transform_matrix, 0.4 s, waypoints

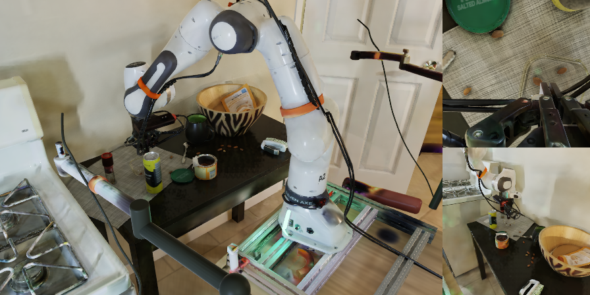R 593 129 83, 0 0 -100, 22 97 0, 6. Camera -426 849 859, 57 -63 -52, -74 -67 0
matrix: -0.975 0.223 -0.004 0.593 0.223 0.975 -0.001 0.129 0.004 -0.002 -1.000 0.083; gripper: 0.006

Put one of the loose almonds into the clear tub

matrix: -0.970 0.242 0.000 0.614 0.242 0.970 0.003 0.139 0.000 0.002 -1.000 0.042; gripper: 0.000
